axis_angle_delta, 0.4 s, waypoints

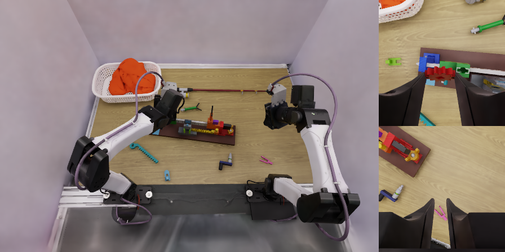R 248 -280 210, 58 27 -77, 42 -91 0, 18. L 332 146 158, 77 6 -63, -4 -99 -15, 45. Camera -183 49 938, 49 -1 -87, -1 -100 1

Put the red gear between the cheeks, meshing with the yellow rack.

right position: 0.0 0.0 0.0; rotation: -0.03 -0.92 -0.39 0.1; gripper: 1.8
left position: -2.5 -8.9 1.1; rotation: -0.40 -0.88 -0.25 23.8; gripper: 0.0
